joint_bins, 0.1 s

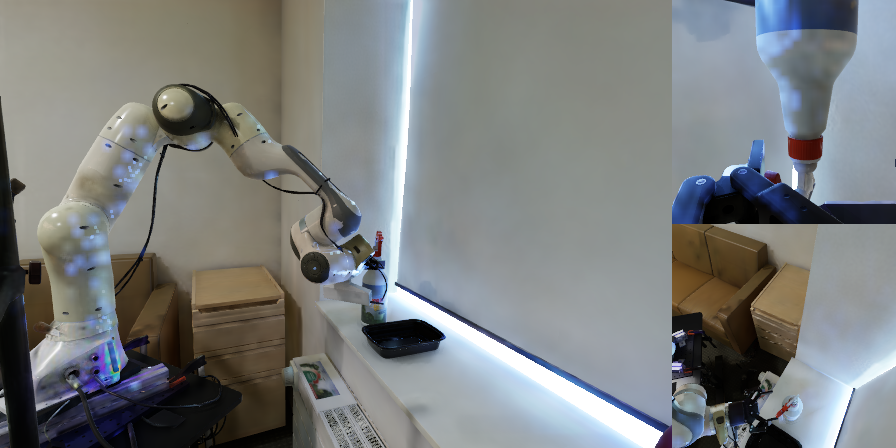R joints -33 30 -21 -117 119 111 -145, 565 -448 269, 98 3 -18, -3 100 0, 89. Camera -383 -814 522, 89 44 -13, 45 -89 2

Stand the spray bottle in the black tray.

129 130 128 131 129 129 129 255
